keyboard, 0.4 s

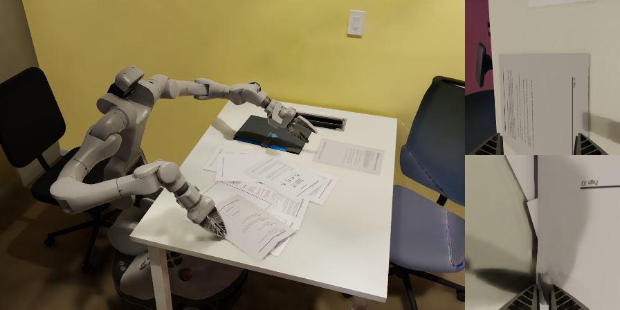R -37 1154 1190, 55 83 0, 63 -42 65, 8. L 354 1090 1749, 81 51 -28, -47 86 21, 58. Camera 1175, 0 56 83, 100 0 0

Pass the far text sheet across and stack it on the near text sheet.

R> a1 r7 s3 i6 l6 x8 L> z2
